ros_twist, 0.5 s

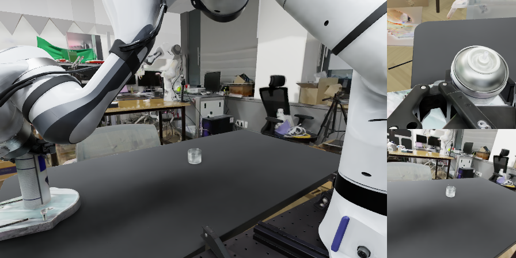R 519 562 160, 82 -3 -58, -4 -100 0, 59. Camera -125 439 358, 84 -48 -24, -49 -87 0

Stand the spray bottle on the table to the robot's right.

twist: {linear: {x: 0.004, y: -0.098, z: 0.129}, angular: {x: 0.01, y: 0.00, z: -0.20}}
gripper: {position: 0.020}
